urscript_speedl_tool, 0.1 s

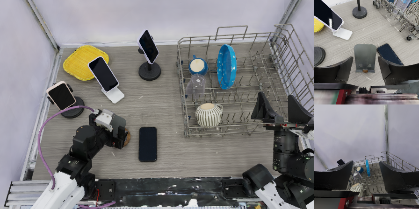R 320 572 342, 8 -44 89, 98 21 2, 87. L -191 846 382, 41 39 83, 90 0 -44, 86. Camera 945, -3 87 50, 100 3 0

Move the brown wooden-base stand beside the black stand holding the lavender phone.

speedl(in_tool([0.000, 0.000, 0.000, 0.00, 0.00, 0.00]), a=5) # right
rq_move(0) # right
speedl(in_tool([-0.003, 0.000, 0.013, -0.03, -0.13, -0.04]), a=5) # left
rq_move(0) # left
